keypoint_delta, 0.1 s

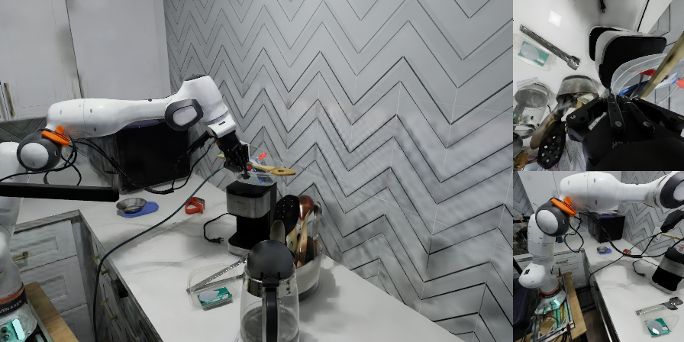R -39 448 1173, 40 91 7, 41 -24 88, 6. Camera 769, 0 35 94, 100 1 0

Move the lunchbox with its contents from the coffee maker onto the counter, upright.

R477498495503498507497501496
